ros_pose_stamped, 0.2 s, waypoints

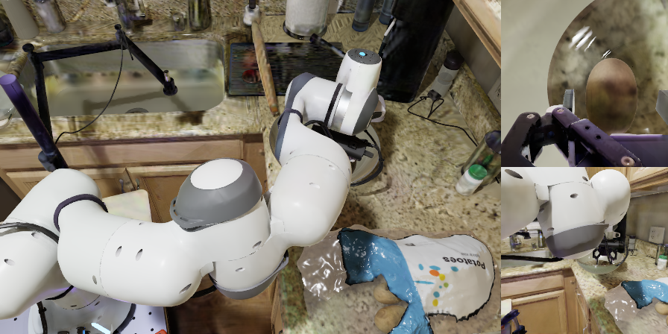R 655 195 42, -1 1 -100, -71 71 1, 80. Camera 251 -358 863, 17 57 -80, 96 -29 0
pose: {position: {x: 0.6552, y: 0.1953, z: 0.0422}, orientation: {x: 0.384, y: -0.923, z: -0.006, w: 0.000}}
gripper: {position: 0.0803}

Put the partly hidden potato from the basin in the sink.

pose: {position: {x: 0.6584, y: 0.1940, z: 0.0393}, orientation: {x: 0.390, y: -0.921, z: 0.001, w: 0.002}}
gripper: {position: 0.0806}
